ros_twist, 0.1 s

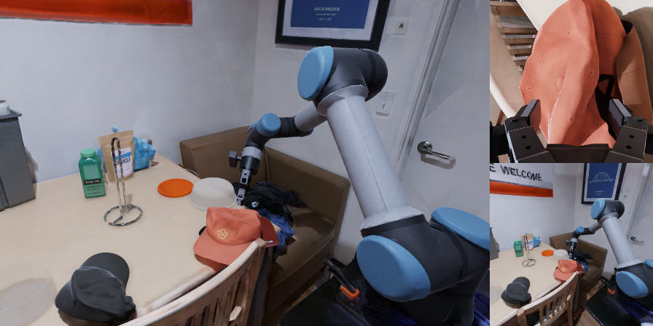R 596 55 124, -44 62 -65, 47 -46 -76, 60. Camera -55 636 666, 67 -61 -42, -65 -76 7

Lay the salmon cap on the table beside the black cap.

twist: {linear: {x: -0.032, y: 0.044, z: -0.046}, angular: {x: 0.00, y: 0.00, z: 0.00}}
gripper: {position: 0.059}
